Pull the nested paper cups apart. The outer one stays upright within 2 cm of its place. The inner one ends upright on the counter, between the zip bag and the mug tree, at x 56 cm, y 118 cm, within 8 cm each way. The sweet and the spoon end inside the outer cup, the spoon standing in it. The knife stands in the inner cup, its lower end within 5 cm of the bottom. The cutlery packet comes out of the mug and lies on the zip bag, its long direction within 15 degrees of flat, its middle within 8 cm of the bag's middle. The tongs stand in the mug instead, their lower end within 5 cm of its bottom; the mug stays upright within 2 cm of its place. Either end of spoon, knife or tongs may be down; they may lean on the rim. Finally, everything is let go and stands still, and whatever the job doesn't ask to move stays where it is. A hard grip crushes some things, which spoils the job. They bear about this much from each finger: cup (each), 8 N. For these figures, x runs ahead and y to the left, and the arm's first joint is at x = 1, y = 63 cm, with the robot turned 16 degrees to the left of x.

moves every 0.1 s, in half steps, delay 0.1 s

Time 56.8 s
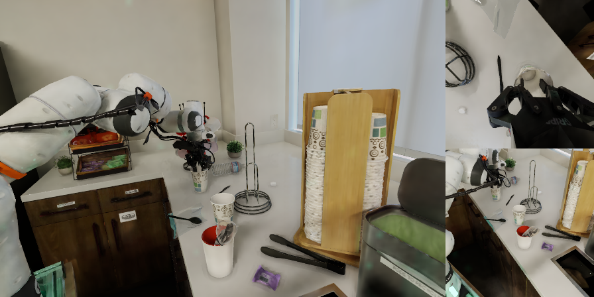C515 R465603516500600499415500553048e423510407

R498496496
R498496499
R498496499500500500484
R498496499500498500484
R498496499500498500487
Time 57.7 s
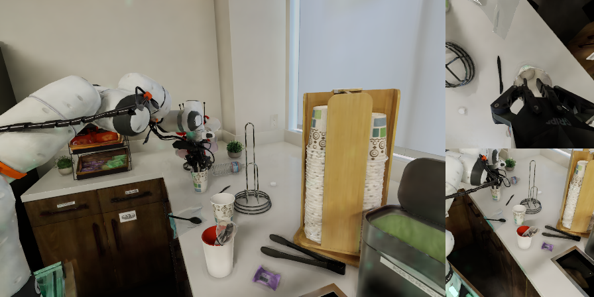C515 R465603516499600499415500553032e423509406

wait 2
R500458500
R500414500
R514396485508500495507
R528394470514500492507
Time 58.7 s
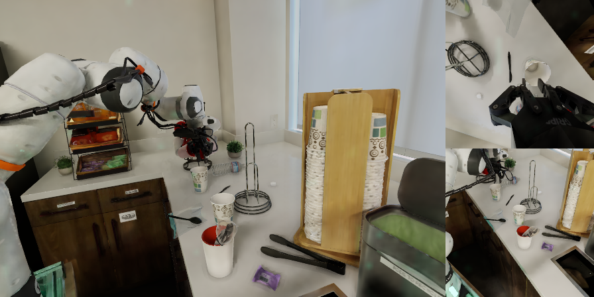C515 R472586511506599509416500554039e424492397

R544526416535500477500
R527520437529500483500
R523534443530500481500
R523544458537502478500
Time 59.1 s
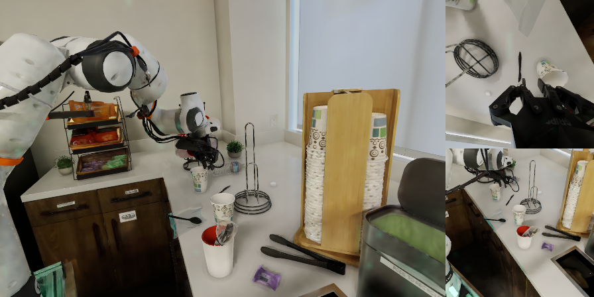C515 R479591501515596524415500553039e425482387

R522562471541502475500
R515572479540504477500
R511564490533504480500
R504554509528504484500
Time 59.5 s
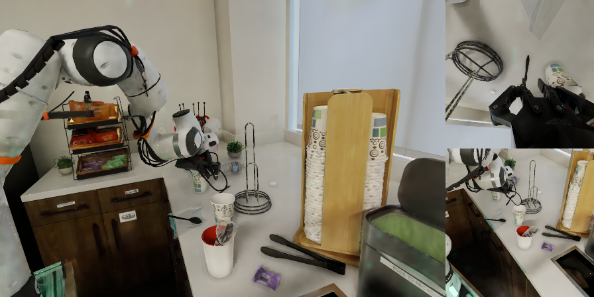C515 R483601494526588539415501553039e424481386

R503542523524502487500
R506534529521502489500
R508528529518500490500
R513522529517500491500
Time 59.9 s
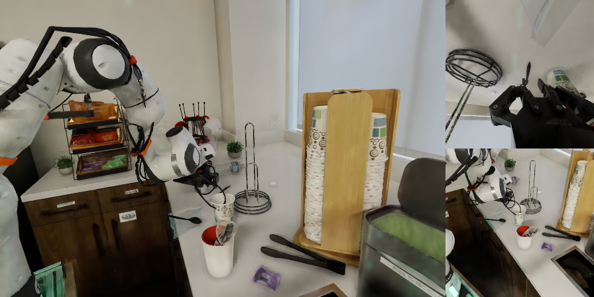C515 R481609492531583547416500554039e420485393

R514518527515500490500
R514516527514502492500
R512516526514502492500
R511516528514502492500
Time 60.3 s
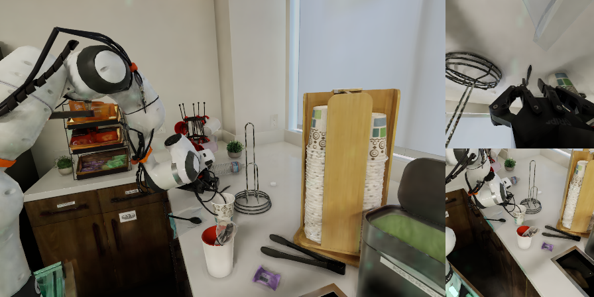C515 R482612492532580551416500554039e419488397

R511512528513502494500
R511506528510502495500
R511500528509502494500
R511494528509500494500
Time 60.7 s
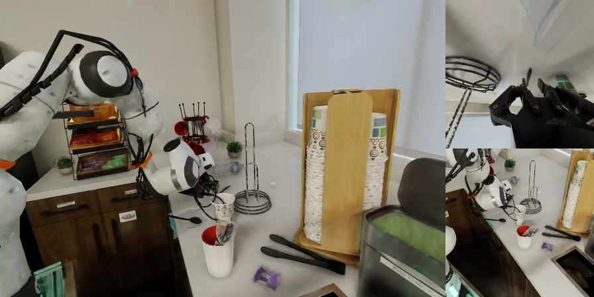C515 R482615492533578552416500554039e418491400

R511494528509500494500
R511494528508500495500
R511498525505500496500
R509500520
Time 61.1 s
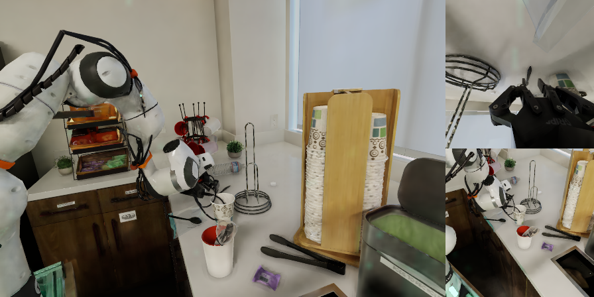C515 R482614493534577554416499554039e417492401

R508500514
R505500508
hold
hold
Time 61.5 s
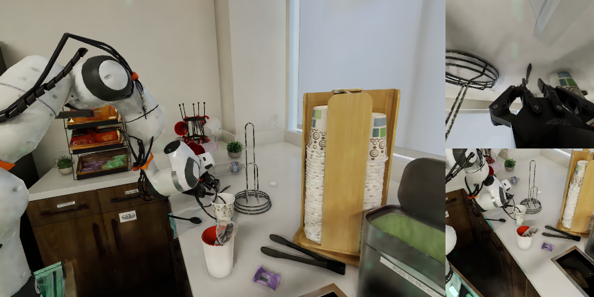C515 R483614496535576555416500554039e417493402

hold
R498498496
R498500496
R498500496
R498500496
R498500496
R498500496
R498500496
R498500496
R498500496
R498498496
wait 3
R503512499
R504522500
R504524500
R507532504
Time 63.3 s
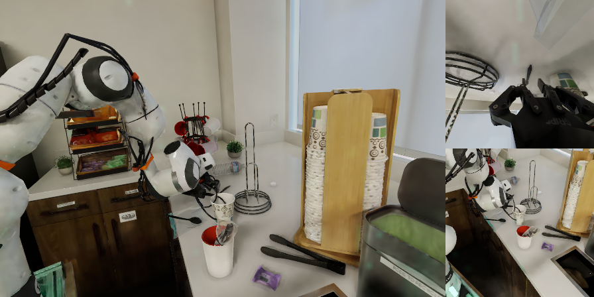C515 R483615495535576555416500554039e417494402

R508534507
R508532510
R508526514
R510524518
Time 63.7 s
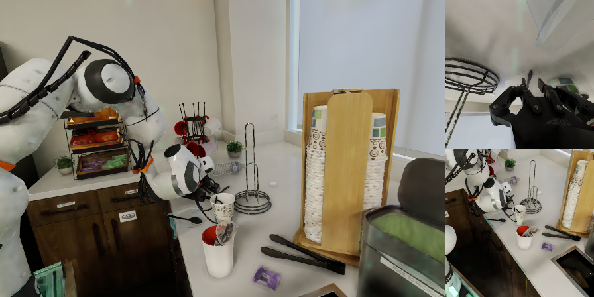C515 R483619494535577554416500554039e417495403

R512524519
R512522519
R510522518
R510522518
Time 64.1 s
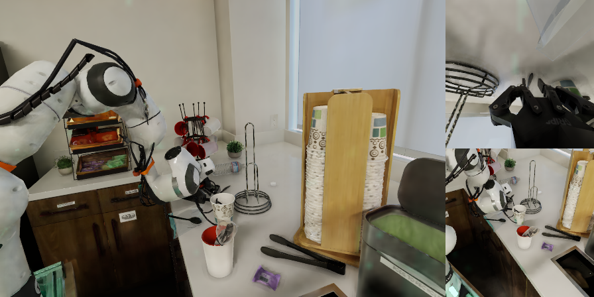C515 R483621494535577554416500554039e418497404

R510518518
R510514518
R509510517
R509508517
